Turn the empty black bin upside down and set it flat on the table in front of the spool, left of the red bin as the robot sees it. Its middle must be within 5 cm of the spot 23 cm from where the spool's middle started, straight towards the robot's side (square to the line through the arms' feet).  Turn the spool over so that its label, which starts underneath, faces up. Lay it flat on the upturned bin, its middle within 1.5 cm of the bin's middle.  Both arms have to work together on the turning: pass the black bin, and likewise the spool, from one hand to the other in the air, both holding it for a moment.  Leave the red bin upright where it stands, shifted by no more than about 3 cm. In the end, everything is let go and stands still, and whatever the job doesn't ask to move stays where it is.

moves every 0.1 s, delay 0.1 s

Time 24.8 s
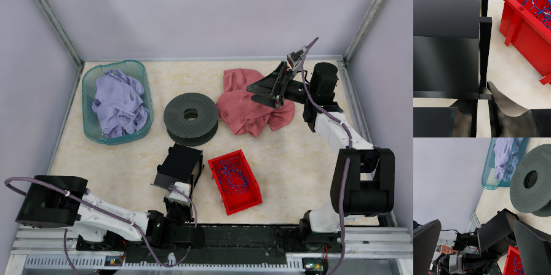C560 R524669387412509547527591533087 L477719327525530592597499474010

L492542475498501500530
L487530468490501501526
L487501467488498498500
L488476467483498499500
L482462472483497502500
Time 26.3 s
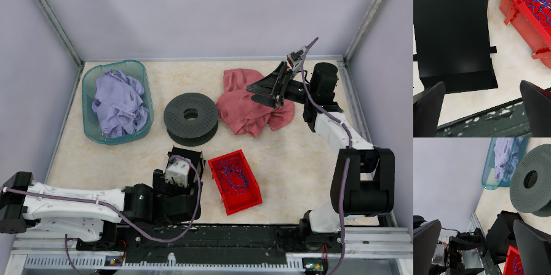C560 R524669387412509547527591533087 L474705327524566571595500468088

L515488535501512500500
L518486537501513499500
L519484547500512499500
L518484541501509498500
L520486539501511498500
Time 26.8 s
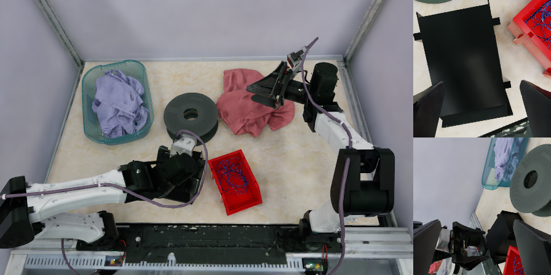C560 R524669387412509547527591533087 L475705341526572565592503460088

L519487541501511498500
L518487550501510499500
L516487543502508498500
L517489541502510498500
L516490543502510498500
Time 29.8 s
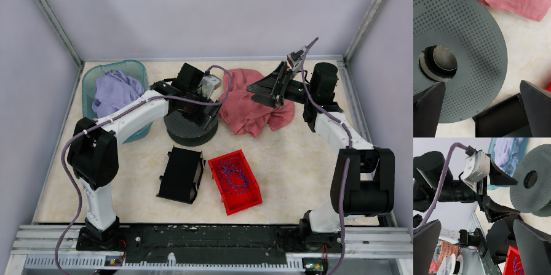C560 R524669387412509547527591533087 L486706390537584540574500433088

L502497506503499499500
L501498504
L500499502
hold
hold
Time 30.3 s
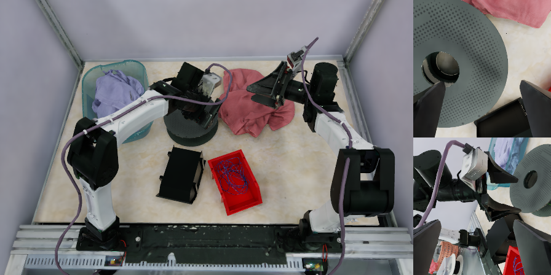C560 R524669387412509547527591533087 L487705391538582542574501432088

hold
hold
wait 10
L506513500496500503500
L512523501494501505500
L512524501494501506500
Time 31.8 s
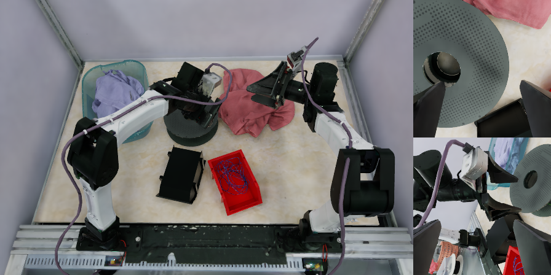C560 R524669387412509547527591533087 L487706392537583542574501433088

L508528499495501505500
L505523494497501503500
L505519496
L505519497
L505521497
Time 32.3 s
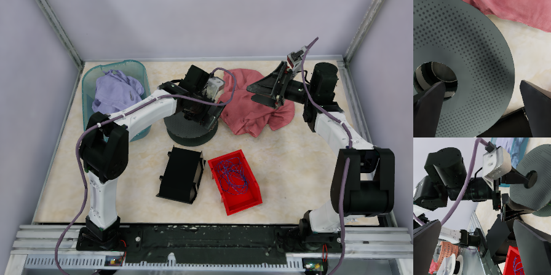C560 R524669387412509547527591533087 L489714393534586539575501434088

L505519498
L504519498
L504518498
L504518499
L503518499
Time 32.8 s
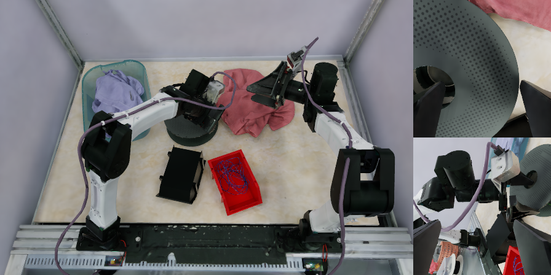C560 R524669387412509547527591533087 L489718394534586539575501434088

L502517499
L502514498
L502511498
L502509497
L502509497
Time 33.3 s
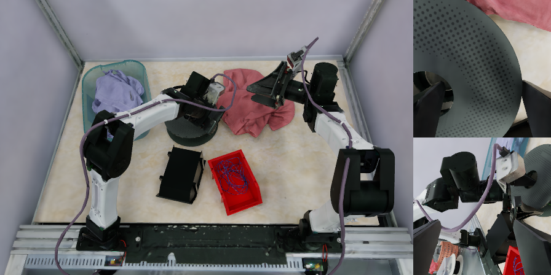C560 R524669387412509547527591533087 L489720394534585539575501434088

L501509497
L502507497
L502503498
L502500498
L502498499
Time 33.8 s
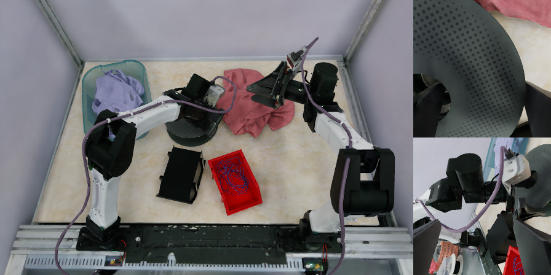C560 R524669387412509547527591533087 L489723393533586538575501434088

L501498499
hold
hold
hold
L500499500500500500460
L500499500500500500460
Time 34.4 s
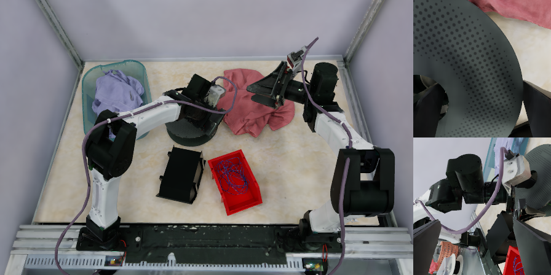C560 R524669387412509547527591533087 L489723393533586538574501433083

L500499500500500500460
L500499500499500500460
L500499500499500500460
hold
L500484499502500498490
L501468499504500496490
L501454499507500494490
L501454499507500494490
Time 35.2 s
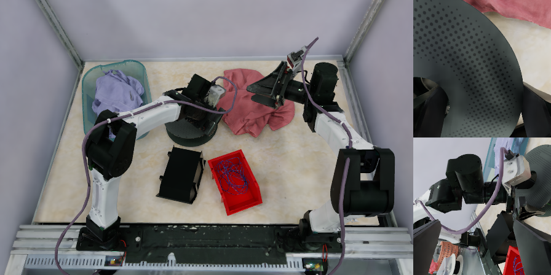C560 R524669387412509547527591533087 L489723393533586538574501433077

L503441502510500491490
L505435503512500490490
L505431502512499489490
L504441503511499491490
L504439502509498486490
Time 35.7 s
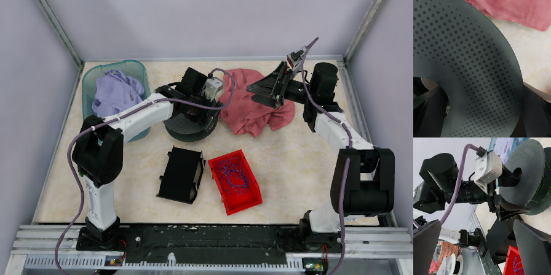C560 R524669387412509547527591533087 L489709392538582543574501433077

L504437501508498482490
L504438501507497481490
L502436499506496476490
L498439500504495473490
L497445500501494470490
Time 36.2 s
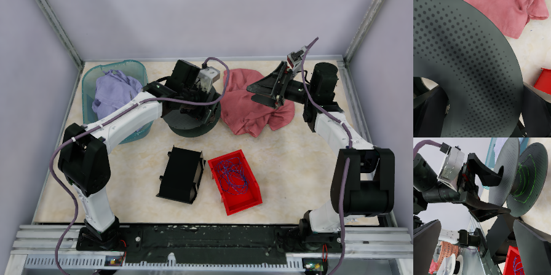C560 R524669387412509547527591533087 L490696389549575545574492434077

L499445502501494468490
L503444503501495466490
L505442502502495465490
L506439501502496464490
L506437501503496463490
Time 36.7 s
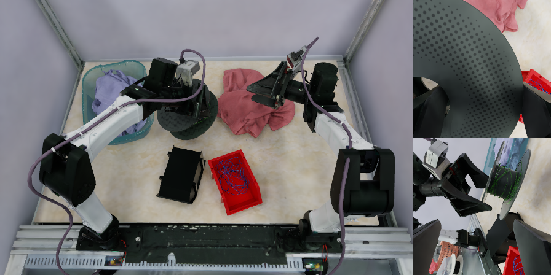C560 R524669387412509547527591533087 L486688387564564544574465443077

L505435500504496463490
L504434500504496463490
L504432500504496464490
L503431500505496464490
R493500501 L502430499505497464490
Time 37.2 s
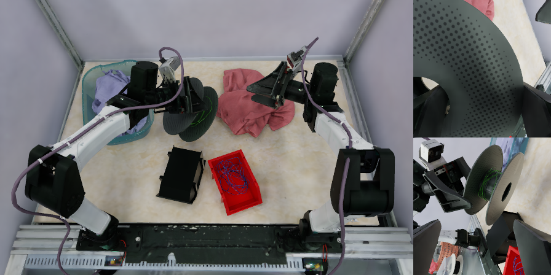C560 R524669387412509547527591533087 L486679385577544546563437455077

R486500501 L500431497505497464490
R480501501 L499430496505497464490
R476500501 L498429495506496464490
R473500501 L497428494506496464490
R474501503 L495427494507496464490
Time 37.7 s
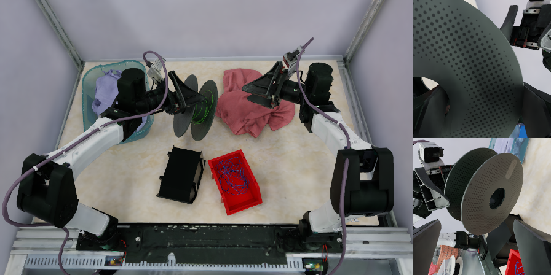C560 R521669387413509548527590533087 L486670383584522550543416466077

R476501504 L493428494507496465490
R479502505 L492430494508496468490
R482502505 L491434494509496472490
R486502505 L491441495510497478490
R487502505 L491445495511496481490
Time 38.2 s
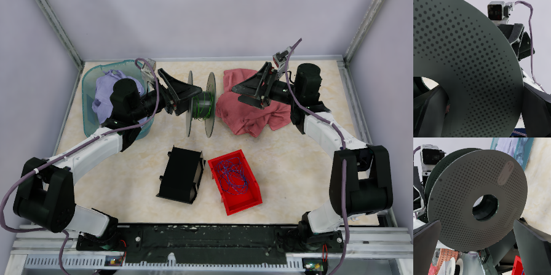C560 R514669387412509547527590533087 L486661382585502553518405474077

R487501505 L491449495510496483490
R487501504 L490452494510496483490
R486501504 L490452494509496483490
R486499504 L490452493509496482490
R487499504 L491454493510496484490
